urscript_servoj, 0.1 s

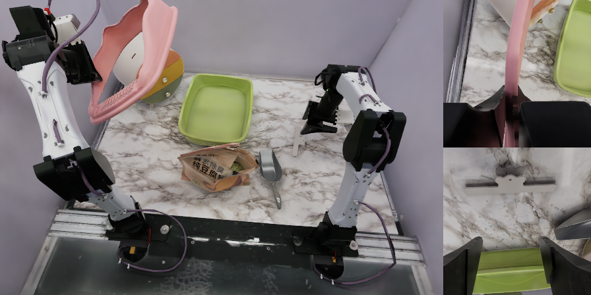R joints 1 117 105 -79 -1 103, 394 -258 114, -4 1 -100, -98 20 4, 72. L joints 28 87 110 -66 22 4, 337 423 344, 76 1 -64, 18 -97 19, 9. Camera -184 27 827, 54 3 -84, 7 -100 1
servoj([0.0147, 2.0448, 1.8390, -1.3813, -0.0159, 1.7973]) # right
rq_move(52) # right
servoj([0.4903, 1.5187, 1.9213, -1.1544, 0.3836, 0.0637]) # left
rq_move(230) # left

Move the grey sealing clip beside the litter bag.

rq_move(57) # right
servoj([0.4898, 1.5226, 1.9252, -1.1581, 0.3826, 0.0620]) # left
rq_move(255) # left
